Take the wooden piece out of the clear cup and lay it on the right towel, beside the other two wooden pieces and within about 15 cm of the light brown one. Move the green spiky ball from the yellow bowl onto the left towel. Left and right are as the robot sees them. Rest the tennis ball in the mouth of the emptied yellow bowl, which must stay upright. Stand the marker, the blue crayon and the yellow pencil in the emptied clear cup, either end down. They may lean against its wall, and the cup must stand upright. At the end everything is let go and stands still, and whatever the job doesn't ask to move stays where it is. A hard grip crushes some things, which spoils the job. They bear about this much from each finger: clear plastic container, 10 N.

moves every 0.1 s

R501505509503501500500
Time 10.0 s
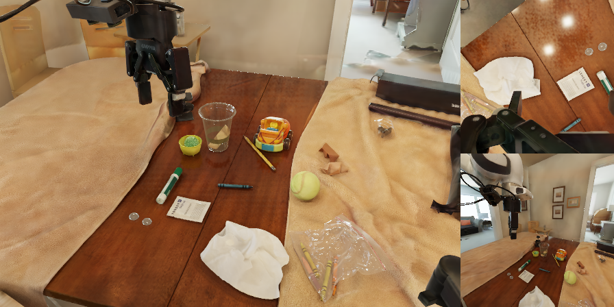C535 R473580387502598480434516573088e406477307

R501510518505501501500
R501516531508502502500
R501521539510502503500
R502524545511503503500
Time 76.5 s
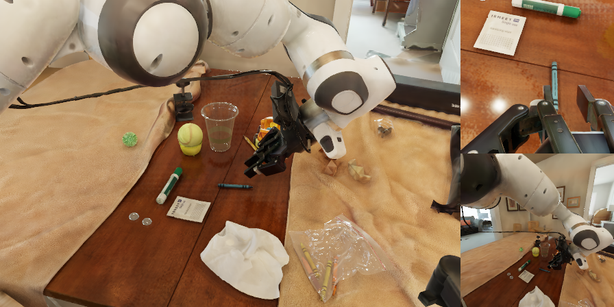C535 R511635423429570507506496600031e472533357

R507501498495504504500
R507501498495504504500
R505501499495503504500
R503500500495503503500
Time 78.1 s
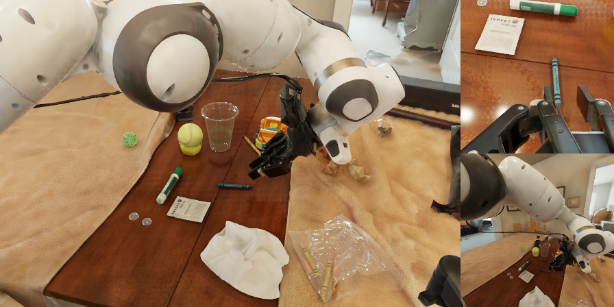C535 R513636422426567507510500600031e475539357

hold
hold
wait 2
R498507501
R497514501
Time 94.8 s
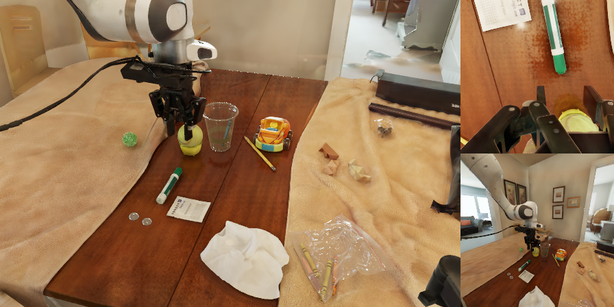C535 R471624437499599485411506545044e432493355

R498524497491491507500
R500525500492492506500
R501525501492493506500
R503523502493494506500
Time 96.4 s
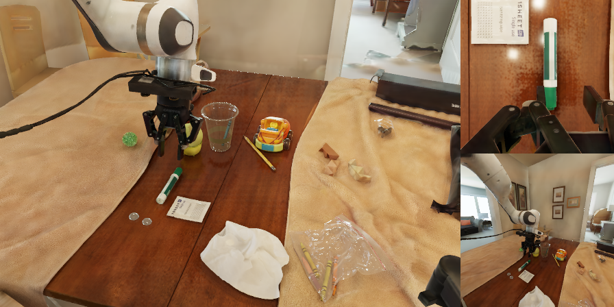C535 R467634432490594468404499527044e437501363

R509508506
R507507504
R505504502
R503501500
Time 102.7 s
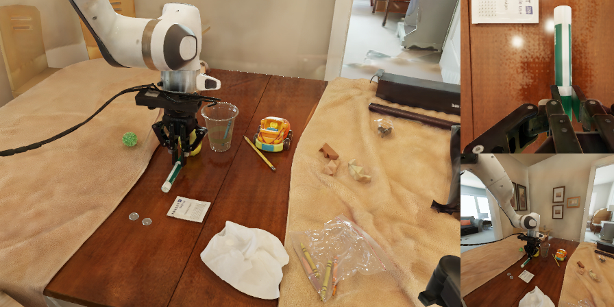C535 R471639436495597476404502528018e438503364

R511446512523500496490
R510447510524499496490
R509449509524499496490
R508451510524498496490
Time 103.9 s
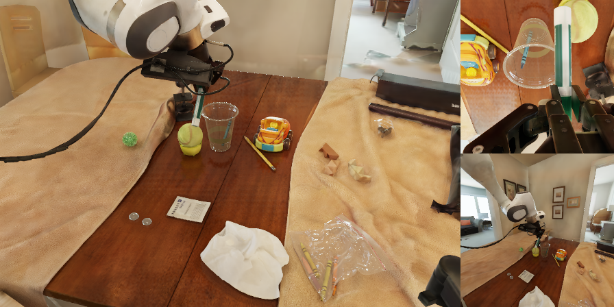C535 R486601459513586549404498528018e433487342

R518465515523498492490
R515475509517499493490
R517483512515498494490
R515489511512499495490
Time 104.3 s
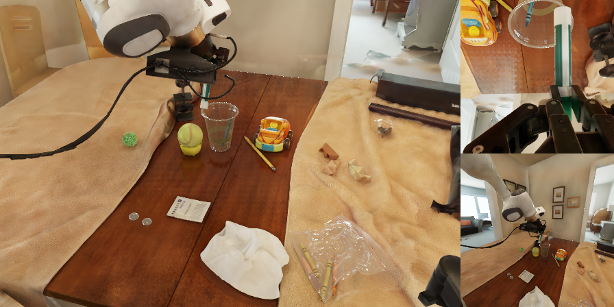C535 R489593463519574565404500528018e439488339

R515495513512499496490
R515499515511499497490
R513501516510499497490
R512501516509498498490
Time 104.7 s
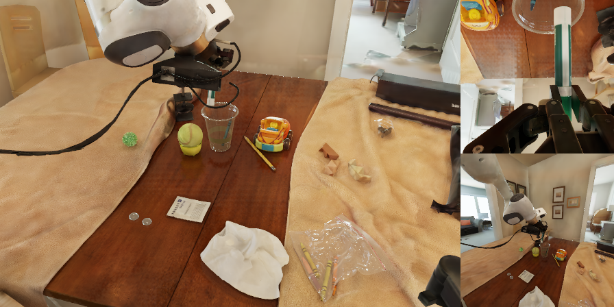C535 R492593466521567571404499529018e451493337

R511500515508498498490
R510499513507498497490
R509497510505498497490
R508497509505498497490
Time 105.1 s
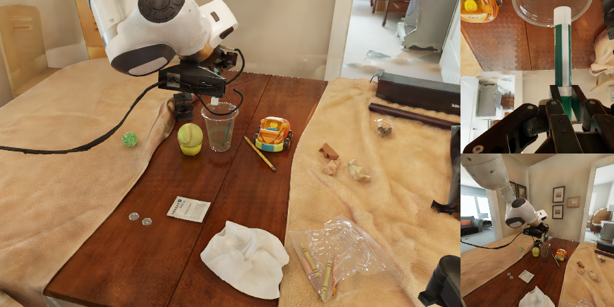C535 R494594469522562575404499529018e460499337

R507497509505498497490
R506496507504498497490
R505497505503498498490
R505496503502498498490
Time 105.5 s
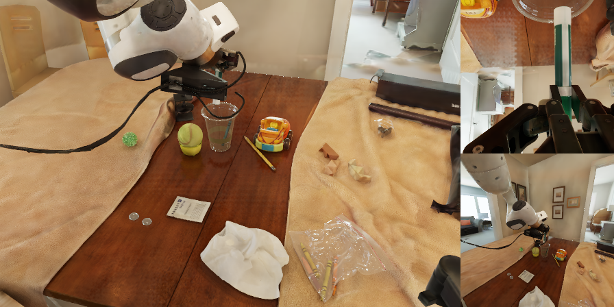C535 R495595471522560577404498529018e463502337

R504495502501498498490
R504494501501498497490
R503494501500497497490
R502495501500498498490
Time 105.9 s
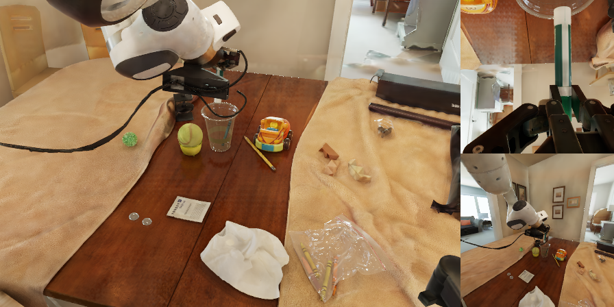C535 R496593471522559578404499528018e464503336

R502498500
hold
hold
R498501500
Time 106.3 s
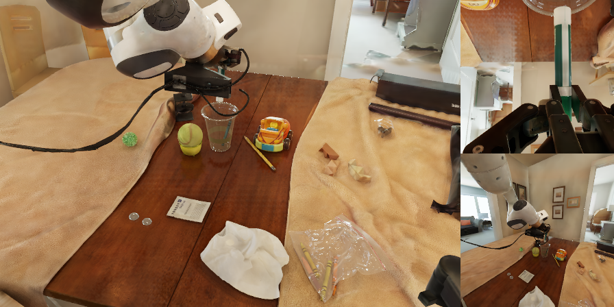C535 R496593471522559578404500528018e464503336

hold
hold
hold
hold
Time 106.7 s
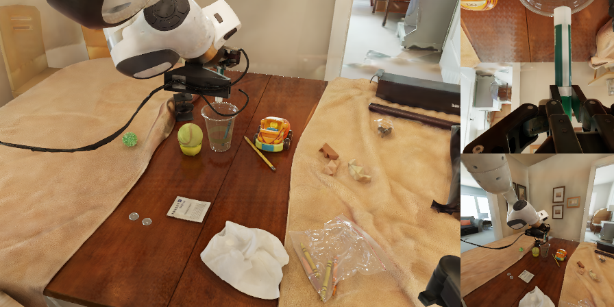C535 R496593471522559578404500527018e464503336

hold
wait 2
R501510499
R501520499
R501531499
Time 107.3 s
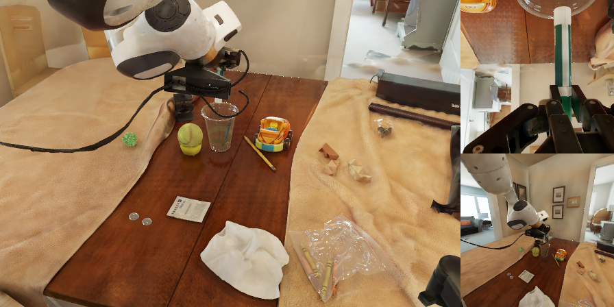C535 R496595471521559578404499527018e465504336

R502540499
R501543501
R500543503
R499541505501500497490
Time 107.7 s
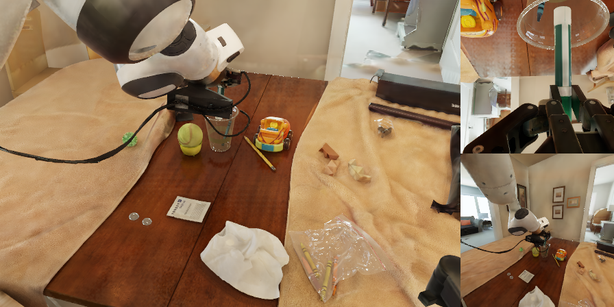C535 R496606469520561577404498527018e471511337

R500537506502500497490
R501526507502501497490
R502522506502501497490e506520515
R501519506502501497490e503516515
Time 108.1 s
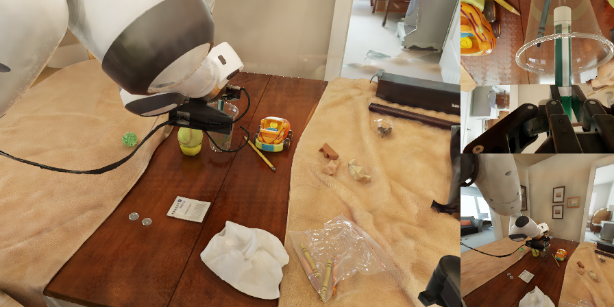C535 R496614469520560577403498526018e475518339

R501513506502501497490
R499512505502502498490
R499511505502502499490
R499511505502502499490
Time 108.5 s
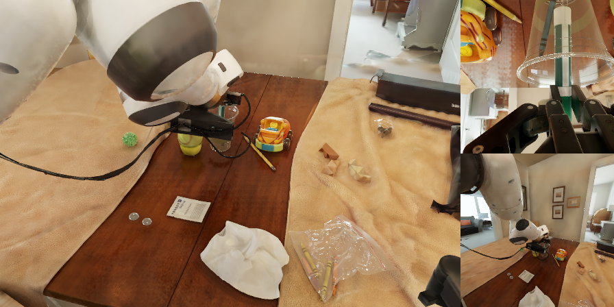C535 R496618470520560577403499525018e476520340

R499509505502502499490
R499509505502502499490
R499509504502502499490
R499510504502502499490
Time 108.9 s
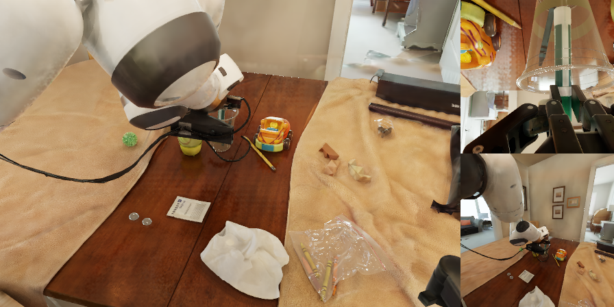C535 R496620469520560577403499525018e477522341

R499510504502502499490e498507513
R499508504502502499490e497506513
R499505505502502499490
R498502505502502499517
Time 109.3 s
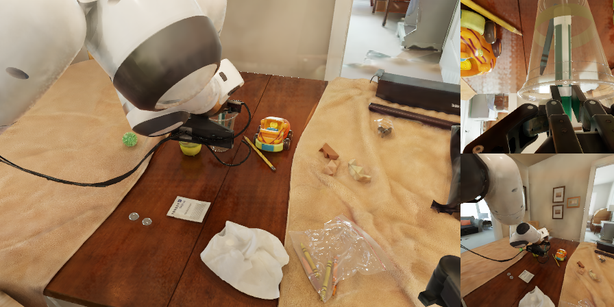C535 R496623469519560577403499525018e477523342

R498499505502502498517
R498499504502502498517
R498500504502502499509
R498501503
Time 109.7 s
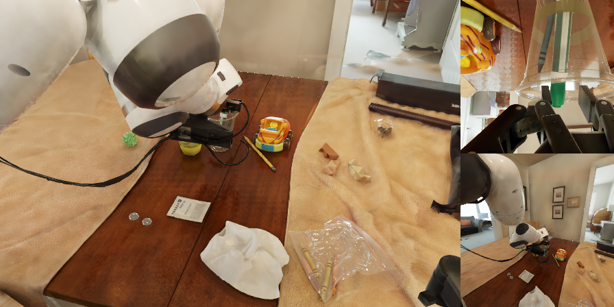C535 R496622470521559578403500526035e476523343

R499501502
hold
hold
hold
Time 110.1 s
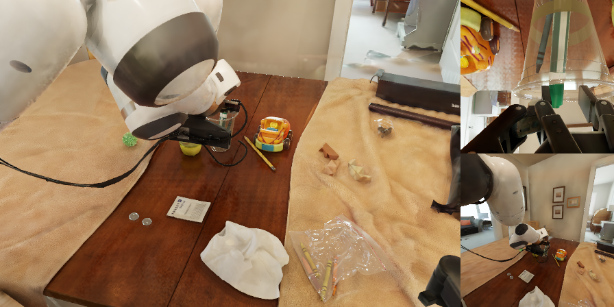C535 R496622471522559578404500527035e476523344

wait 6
R498492493
R496484487
R498476477499498500500
R499469468498495500500
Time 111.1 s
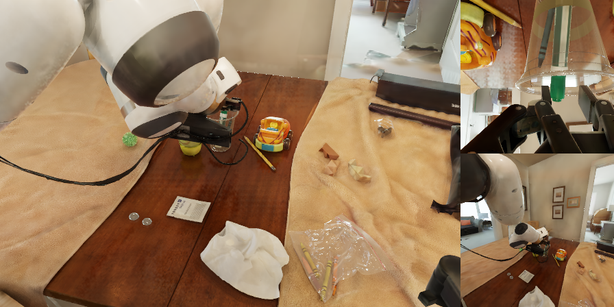C535 R497619469522558579404499527035e476522341

R511475463495489499500
R521485460492484500500
R529497460490480500500
R533504462490478499500
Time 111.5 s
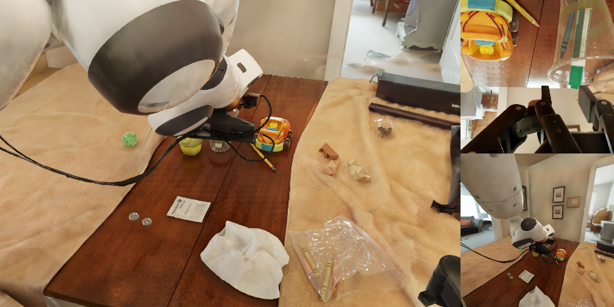C535 R504616460511562578401500514035e478517328

R531512467490476498493
R530516474491476498493
R527521482493475499495
R525525487495475499500e521537477
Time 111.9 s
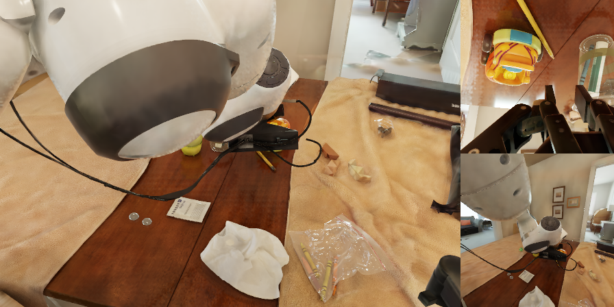C535 R513621450498570571400502495028e480518317

R523527491496476500500
R521526493497479500500
R518524495498482500500
R514519497499485500500
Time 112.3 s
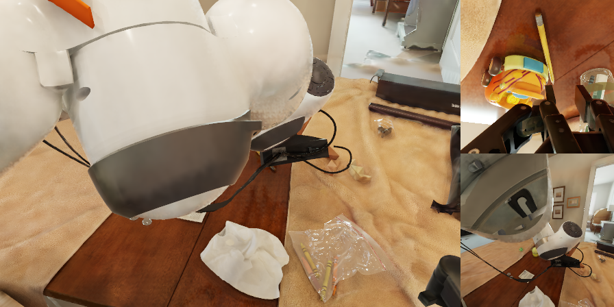C535 R521630445483575564403500474028e485527313

R511515499499487500500
R509511500499489500500
R507508501499490500500
R506507502499491499500
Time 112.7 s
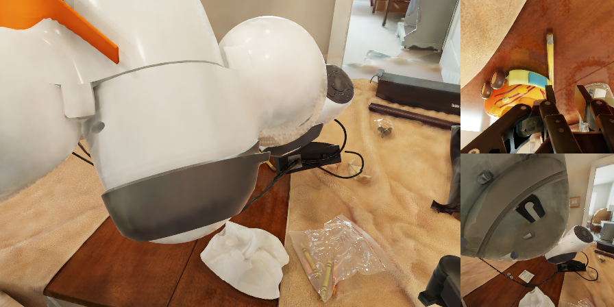C535 R524634443478576562406499467028e487532313

R505506502499492499500
R503505503500493499500
R502505502500493499500
R503505502500493499500
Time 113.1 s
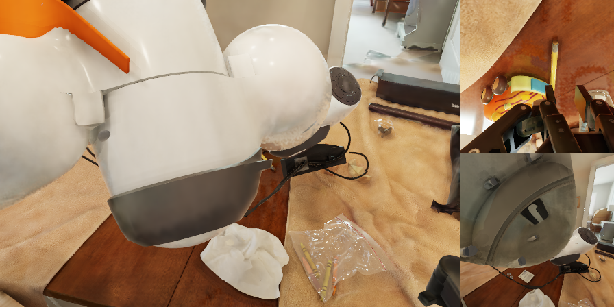C535 R525636443476576560407499463028e488534313

R502503502500493499500
R501501503500494499500
R500500504500495499500
R499499504500496500500
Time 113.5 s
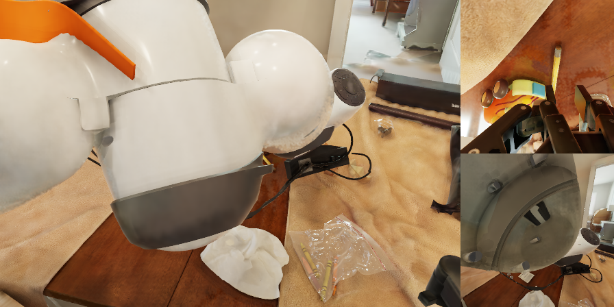C535 R526636442475577559408499461028e488535314

R498499504500496500500
R498498503501496500500
R499498503501497500500
R499498502
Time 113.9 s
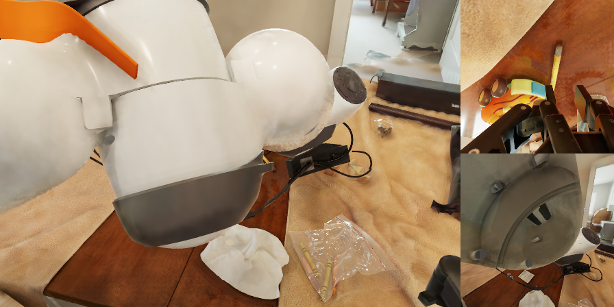C535 R526637443473577558409500459028e488536315

R499499502
R499499501
R499498501
R499498501
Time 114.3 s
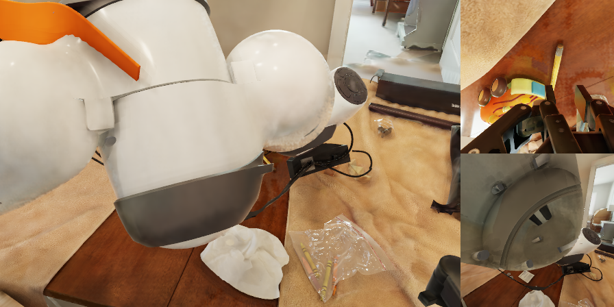C535 R526637443473577558409500458028e488536315

R499498501
R499498500
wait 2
R499506501
R499514502
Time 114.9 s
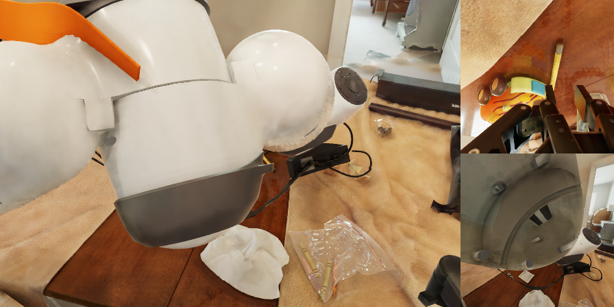C535 R525637443472576558409499458028e488536315

R499520504
R500524504
R502522504
R503518504
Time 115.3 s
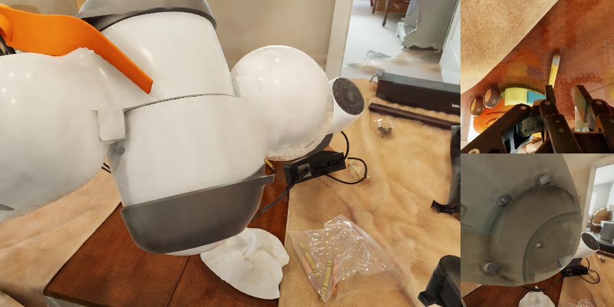C535 R524641444470576558410497457028e489539316

R505515504
R505513504500501497500
R505512504500501497500
R505513504500501497500
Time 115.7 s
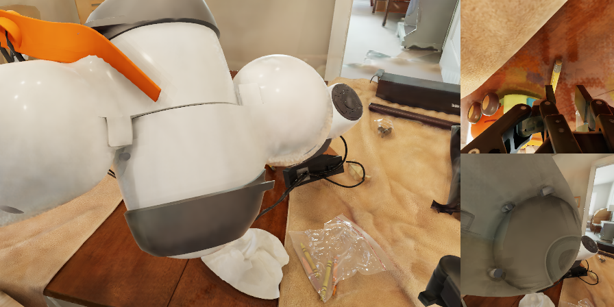C535 R524644445470575558410497457028e489541317

R505513504499502497500
R505513504499502497500
R505513504499502497500
R505511503500501497500
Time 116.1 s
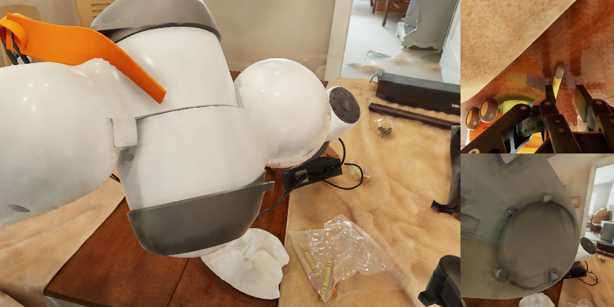C535 R523646446470576558410497457028e490542318

R505508502500501497500
R506507501500501497472
R506506500500502497472
R506505500500502497475
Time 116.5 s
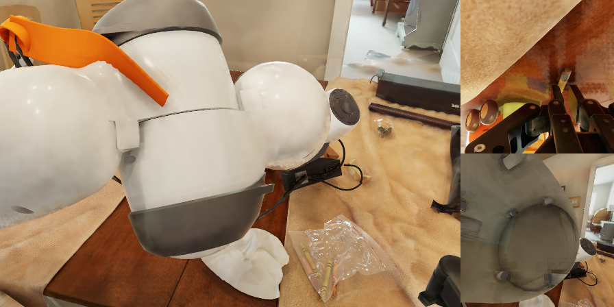C535 R523647446470575558410497457010e490543319

R505505500499501497486
R503505500499501497493
R502505499499501498493
R501505499499501498493
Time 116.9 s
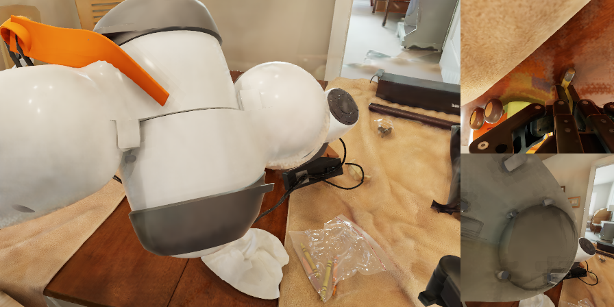C535 R525647447472576559409500458006e490543319

R500505498
R499505497
R499505497
R499505496
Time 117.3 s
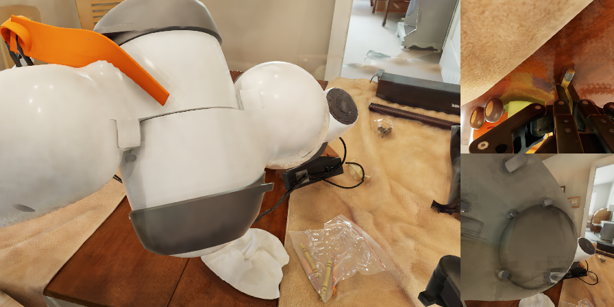C535 R525647447473576559409501458006e490543319

R499505496
R498505496
R498505496
R498505496
R498505496
R498505496
R498505496
R498505496
R494496494
R490487492
R483475490496499499494
R477463488494498498494
R483450491490497493494
